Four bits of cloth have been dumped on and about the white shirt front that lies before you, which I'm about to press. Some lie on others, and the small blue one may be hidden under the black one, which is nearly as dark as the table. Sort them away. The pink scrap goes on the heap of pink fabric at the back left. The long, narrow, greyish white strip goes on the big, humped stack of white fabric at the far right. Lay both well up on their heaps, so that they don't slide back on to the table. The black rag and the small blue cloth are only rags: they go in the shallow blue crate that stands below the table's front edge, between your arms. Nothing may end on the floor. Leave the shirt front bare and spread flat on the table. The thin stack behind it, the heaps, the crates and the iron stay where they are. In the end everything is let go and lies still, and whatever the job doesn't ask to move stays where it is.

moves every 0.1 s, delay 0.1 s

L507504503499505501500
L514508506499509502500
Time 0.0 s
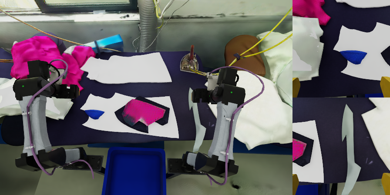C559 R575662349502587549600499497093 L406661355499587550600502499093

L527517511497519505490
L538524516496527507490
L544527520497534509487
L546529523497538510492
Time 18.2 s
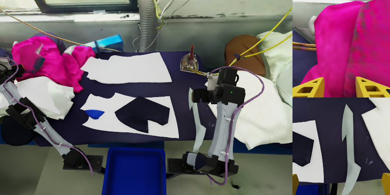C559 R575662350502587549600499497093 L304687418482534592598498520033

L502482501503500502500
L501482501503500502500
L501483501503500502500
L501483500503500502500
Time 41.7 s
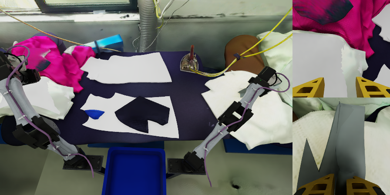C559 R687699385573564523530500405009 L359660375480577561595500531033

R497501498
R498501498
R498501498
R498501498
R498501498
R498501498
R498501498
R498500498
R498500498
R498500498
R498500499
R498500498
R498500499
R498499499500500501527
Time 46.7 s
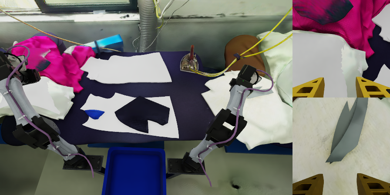C559 R638685375563570534555491417034 L359660375480577561595500531033

R411496498495473501500
R410501496494473502500
R409507492491472504500
R408513488488473505500
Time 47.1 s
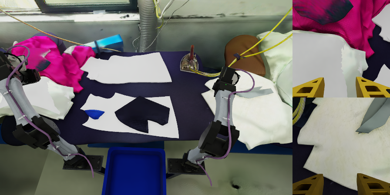C559 R606684374551572547576487437034 L359660375480577561595500531033

R408515486487473505500
R407516484487473505500
R408517481486473505500
R409516479486474506500
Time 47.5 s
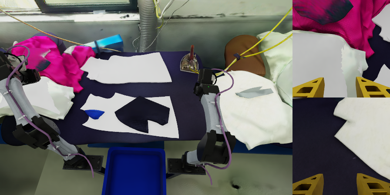C559 R576687372534579550592484464034 L359660375480577561595500531033

R410516478486476506500
R411516477486477506500
R412515478486477506500
R412515481485478506500
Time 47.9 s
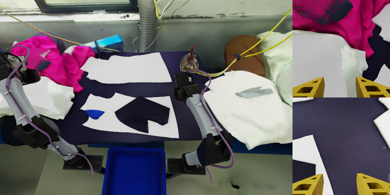C559 R551691368520585549598484488034 L359660375480577561595500531033

R412516484485478505500
R411517482485479505500
R411517480485479505500
R412516480485479505500
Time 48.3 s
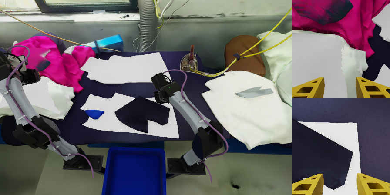C559 R522695365506591542598487514034 L359660375480577561595500531033

R412516480485479504500
R412517479484480504500
R415519477485481503500
R418522476485482502500
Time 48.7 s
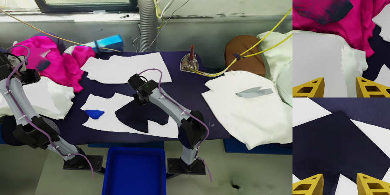C559 R492698363493594534593494536034 L359660375480577561595500531033

R429528476487486501500
R436533477488490500500
R448537478490494499500
R453539481492497499500
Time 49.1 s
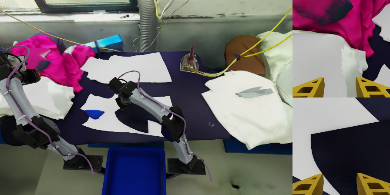C559 R470706360488596527588498548034 L359660375480577561595500531033

R459537483493499499500
R462535485494500499500
R474525488495500500500
R488517488495499499500
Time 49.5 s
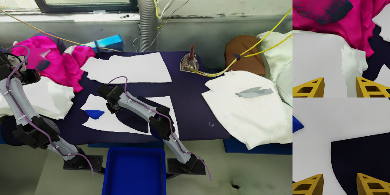C559 R457715357487596524587499549034 L359660375480577561595500531033

R496510490495499499500
R497508491496499499500
R497508491496499499500
R497508491496499499500
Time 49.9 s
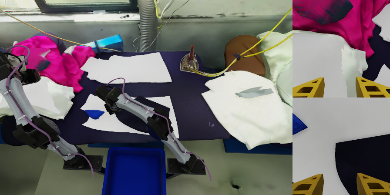C559 R457715357488596524588499548034 L359660375480577561595500531033

R497508492496499499500
R498507492496499499500
R500505494497499499500
R501502497
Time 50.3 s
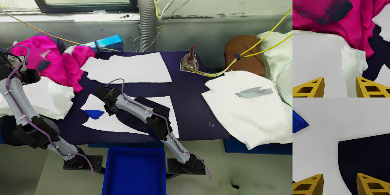C559 R456717355488597521587500549034 L359660375480577561595500531033

hold
hold
hold
hold
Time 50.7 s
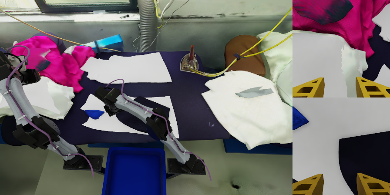C559 R457717355488597520587500549034 L359660375480577561595500531033

R500510502
R499519504501501500500
R499531505500502500500
R497539507501503500500
R495538508501503502500
R494534509502502502500
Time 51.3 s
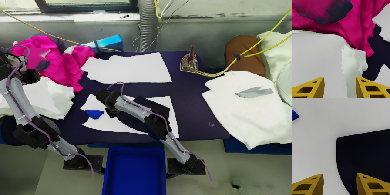C559 R458727354492598518588499548034 L359660375480577561595500531033

R494526508503502503500
R494521509503502504500
R496518507503502503500
R496515507502501503500
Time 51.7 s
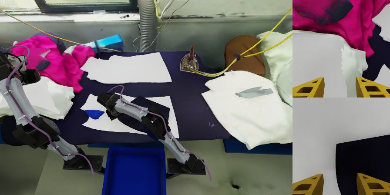C559 R457733355491598519588499547034 L359660375480577561595500531033

R497512506502501502500
R498511506502501502500
R499511505
R499511505
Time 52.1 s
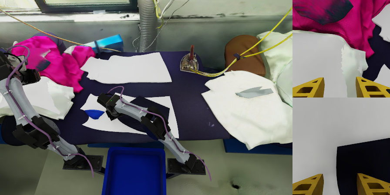C559 R456734355490598519588500547034 L359660375480577561595500531033

R500510505
R500510505
R500510505
R500510505
R499510504501501501466
